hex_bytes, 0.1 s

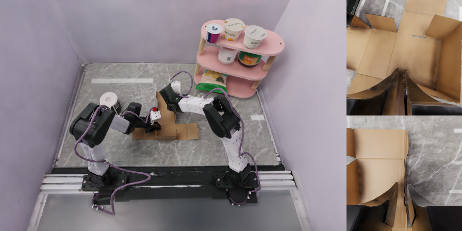R 27 917 614, 1 71 71, 100 -4 3, 21. L -52 928 475, 87 46 19, 21 1 -98, 12. Camera 949, 2 86 51, 100 -3 0

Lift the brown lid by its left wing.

7F580280480580C7FCC57800800800800800800D9B
